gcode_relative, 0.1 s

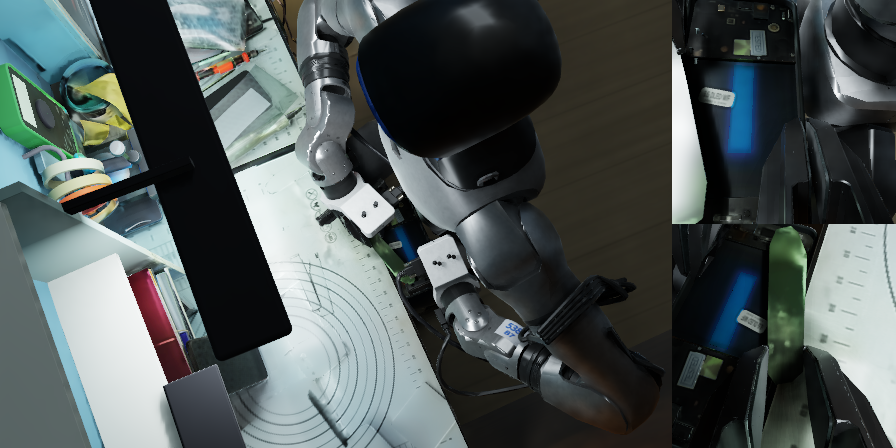R 81 33 13, -21 67 -71, 95 31 1, 18. L 4 79 -1, -10 -78 -62, -99 0 16, 2. Camera 196 163 879, -8 -19 -98, -92 39 0

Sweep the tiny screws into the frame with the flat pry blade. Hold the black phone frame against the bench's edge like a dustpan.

T1 G91 G1 X8.9 Y-2.9 Z4.7 A-0.1 B-0.2 C-0.6 S0.0
T2 G91 G1 X0.0 Y0.0 Z0.0 A0.0 B0.0 C0.0 S0.0
